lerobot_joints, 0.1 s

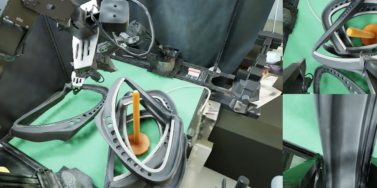R joints -30 43 -37 -9 71 -152, 323 44 75, 24 9 -97, -57 82 -6, 44. L joints -21 -25 -21 2 93 49, -89 203 487, -21 -63 -75, -41 75 -52, 67. Camera -335 523 723, 34 -65 -68, -89 -47 1
{"right_j1.pos": -29.6, "right_j2.pos": 43.4, "right_j3.pos": -37.1, "right_j4.pos": -8.9, "right_j5.pos": 71.3, "right_j6.pos": -152.0, "right_grip.pos": 58, "left_j1.pos": -21.4, "left_j2.pos": -25.0, "left_j3.pos": -20.6, "left_j4.pos": 1.9, "left_j5.pos": 93.4, "left_j6.pos": 48.6, "left_grip.pos": 89}

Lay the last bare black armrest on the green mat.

{"right_j1.pos": -29.3, "right_j2.pos": 43.9, "right_j3.pos": -33.2, "right_j4.pos": -9.6, "right_j5.pos": 67.8, "right_j6.pos": -151.1, "right_grip.pos": 0, "left_j1.pos": -21.4, "left_j2.pos": -25.0, "left_j3.pos": -20.6, "left_j4.pos": 1.9, "left_j5.pos": 93.4, "left_j6.pos": 48.6, "left_grip.pos": 90}
